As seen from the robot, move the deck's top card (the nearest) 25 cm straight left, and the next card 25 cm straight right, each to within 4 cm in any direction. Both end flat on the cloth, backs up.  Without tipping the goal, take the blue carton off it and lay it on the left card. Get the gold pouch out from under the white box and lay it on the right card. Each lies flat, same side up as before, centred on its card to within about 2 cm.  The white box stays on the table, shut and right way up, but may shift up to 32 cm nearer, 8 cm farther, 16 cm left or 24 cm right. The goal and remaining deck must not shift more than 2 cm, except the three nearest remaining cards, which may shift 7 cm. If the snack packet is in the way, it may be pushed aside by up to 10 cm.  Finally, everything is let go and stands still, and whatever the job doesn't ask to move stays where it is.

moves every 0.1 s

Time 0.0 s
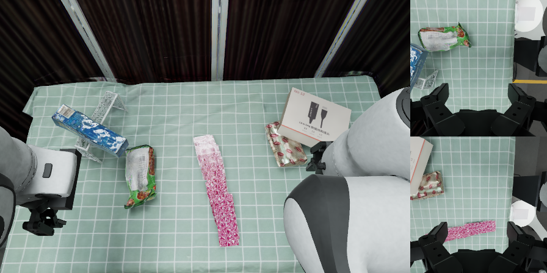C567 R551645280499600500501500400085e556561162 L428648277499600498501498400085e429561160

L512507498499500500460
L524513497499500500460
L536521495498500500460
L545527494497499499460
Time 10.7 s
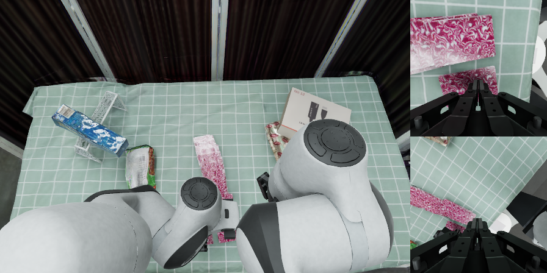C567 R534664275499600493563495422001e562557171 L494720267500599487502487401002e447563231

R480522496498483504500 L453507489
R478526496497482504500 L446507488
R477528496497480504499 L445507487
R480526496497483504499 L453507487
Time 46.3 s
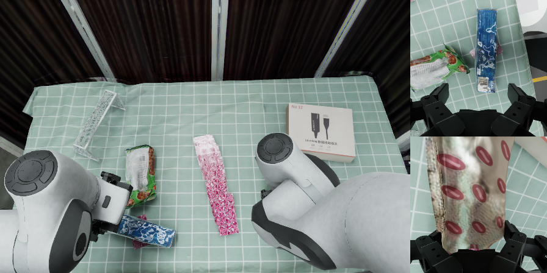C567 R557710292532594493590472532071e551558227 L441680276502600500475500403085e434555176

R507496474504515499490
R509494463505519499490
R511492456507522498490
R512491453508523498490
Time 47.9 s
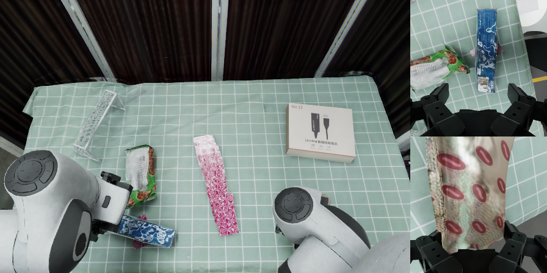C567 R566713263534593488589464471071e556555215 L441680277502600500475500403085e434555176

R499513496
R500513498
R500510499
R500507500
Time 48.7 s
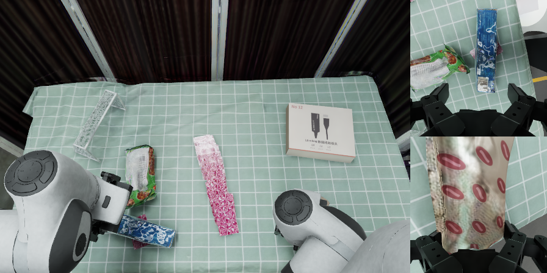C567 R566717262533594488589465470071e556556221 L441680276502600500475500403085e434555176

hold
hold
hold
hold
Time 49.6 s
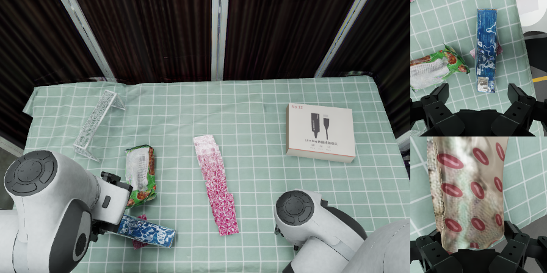C567 R566717262532594488589466469080e556556221 L441680276502600500475500403085e434555176

R499500499500500500509
hold
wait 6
R497494501
R494488502
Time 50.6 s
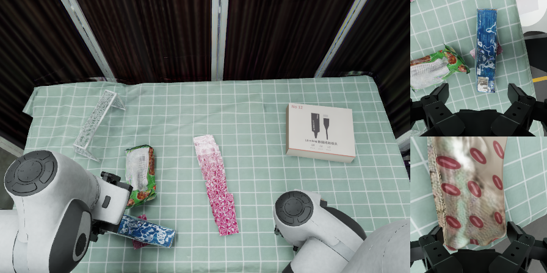C567 R565717262532594488589466469085e556556220 L441680276502600500475500403085e434555176

R490477504
R486465505
R481448506
R476435506
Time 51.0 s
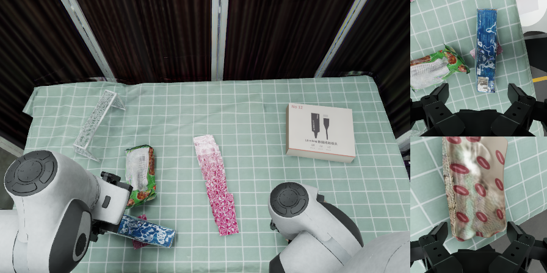C567 R561710265532594487588466467085e555554212 L441680276502600500475500403085e434555176

R477435504
R480441502
R488459499
R495476496
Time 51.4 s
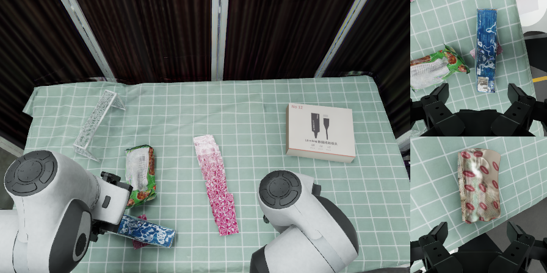C567 R555695267533594490588466467085e558553194 L441680276502600500475500403085e434555176

R499488495
R500494493497499500500
R499496493497499500500
R499496493497499501500
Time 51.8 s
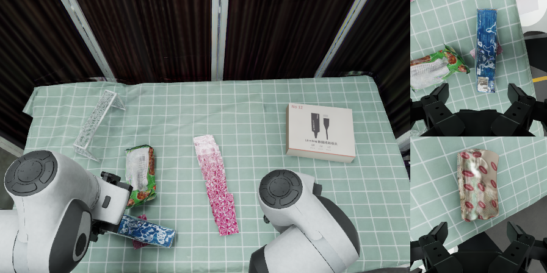C567 R555694266533594489588465468085e558553192 L441680276501600500475500403085e434555176

R499496496
R500496498
R501497499
R502498500
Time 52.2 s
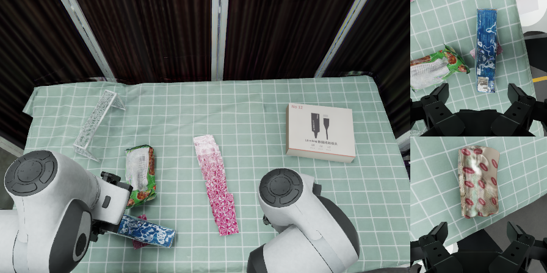C567 R554693266532594488589466469085e558553190 L441680276501600500475500403085e434555176

hold
hold
hold
hold
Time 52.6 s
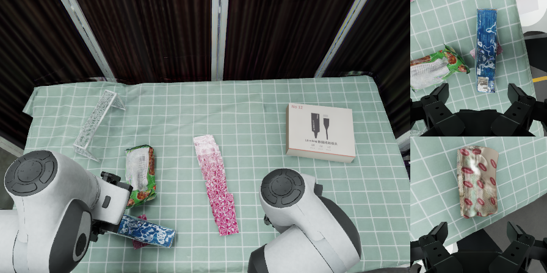C567 R555693265532594488589466469085e558553190 L441680276501600500475500403085e434555176

hold
hold
hold
hold
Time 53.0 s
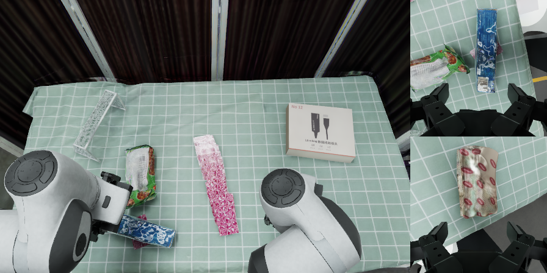C567 R555693265532594488589466469085e558553190 L441680276501600500475500403085e434555176

hold
hold
hold
hold
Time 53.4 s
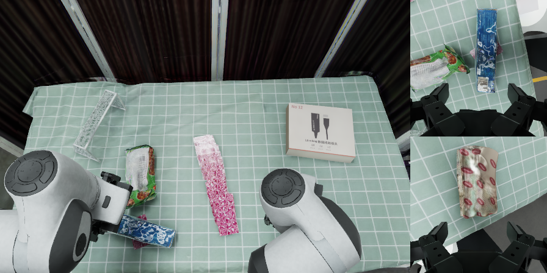C567 R555693265532594488589466469085e558553190 L441680276501600500475500403085e434555176

hold
hold
hold
hold
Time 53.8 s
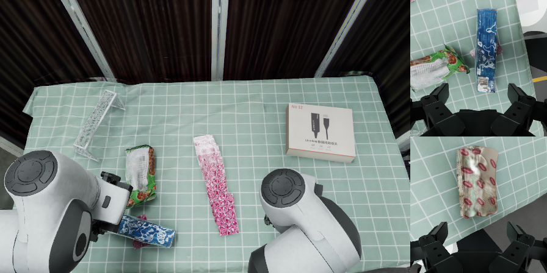C567 R555693265532594488589466469085e558553190 L441680276501600500475500403085e434555176

done
